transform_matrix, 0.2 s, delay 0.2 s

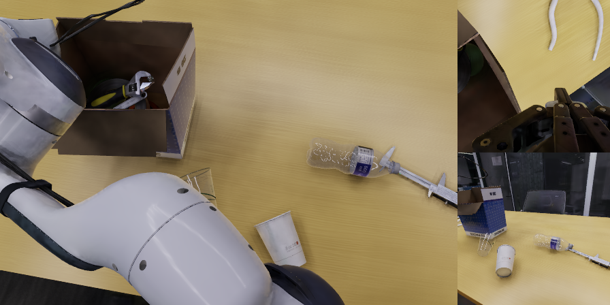R 560 666 316, 45 37 -81, 23 83 51, 1. Camera 219 216 989, 33 7 -94, 21 -98 0
matrix: -0.860 0.234 0.454 0.560 0.421 0.827 0.372 0.666 -0.288 0.511 -0.810 0.316; gripper: 0.001

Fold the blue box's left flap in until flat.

matrix: -0.880 0.289 0.376 0.571 0.398 0.882 0.253 0.636 -0.259 0.373 -0.891 0.291; gripper: 0.000
